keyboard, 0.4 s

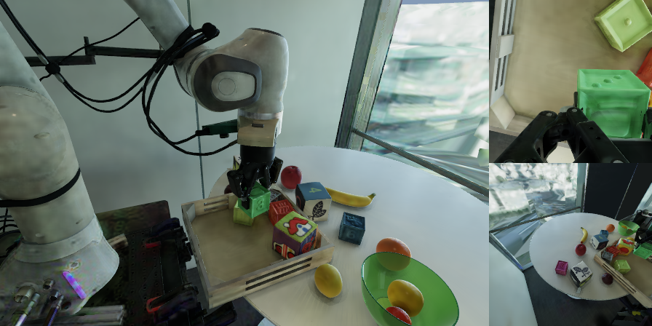R 31 345 457, -2 100 -2, 80 2 61, 48. Camera 480, 1 48 88, 100 -2 0

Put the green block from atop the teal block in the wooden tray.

> a20 f42 s3 e9 x40
